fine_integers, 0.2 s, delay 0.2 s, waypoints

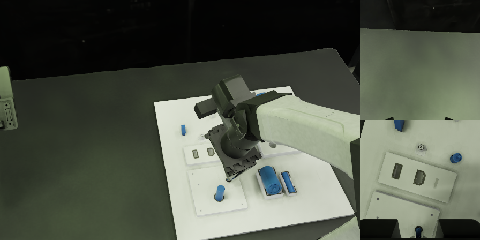R 245 -184 45, 29 8 -95, 26 -97 0, 10. L 332 253 215, 70 1 -72, 1 -100 0, 73. Camera -107 12 714, 61 -14 -78, -20 -98 2
24498,-18380,4497,-30358,-4036,-4707,982,33188,25313,21510,-29029,-202,-11799,7304

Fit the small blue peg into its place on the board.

24734,-18223,4497,-30248,-3945,-5092,0,33171,25308,21451,-29044,-205,-11768,7306
